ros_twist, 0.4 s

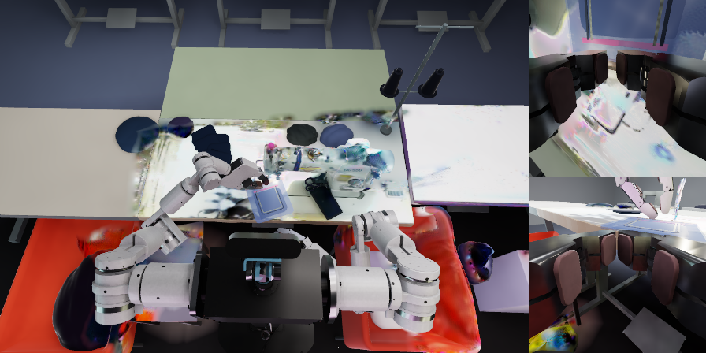R 305 -46 2, 69 71 -10, 72 -70 0, 17. L 538 25 19, 20 -49 -85, -30 79 -53, 25. Camera -129 -10 1393, 46 2 -89, 2 -100 -1

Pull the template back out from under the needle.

right_twist: {linear: {x: 0.000, y: 0.000, z: 0.000}, angular: {x: 0.00, y: 0.00, z: 0.00}}
right_gripper: {position: 0.017}
left_twist: {linear: {x: -0.009, y: -0.004, z: 0.001}, angular: {x: 0.00, y: 0.00, z: 0.00}}
left_gripper: {position: 0.025}
